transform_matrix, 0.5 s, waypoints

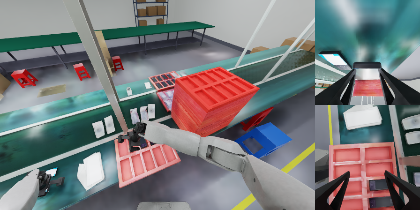R 465 248 155, -14 48 -87, 96 29 1, 87. L 235 760 56, -12 42 -90, -96 -28 0, 55. Base. Camera 158 59 883, 69 0 -72, 0 -100 0
right matrix: -0.260 0.956 -0.139 0.465 0.826 0.295 0.481 0.248 0.501 0.010 -0.865 0.155; gripper: 0.087
left matrix: 0.248 -0.961 -0.121 0.235 -0.865 -0.276 0.420 0.760 -0.437 0.000 -0.899 0.056; gripper: 0.055
base: 0.000 0.000 0.000

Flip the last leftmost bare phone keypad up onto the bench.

right gripper: 0.086
left matrix: 0.249 -0.961 -0.123 0.235 -0.865 -0.278 0.418 0.755 -0.436 0.002 -0.900 0.028; gripper: 0.080
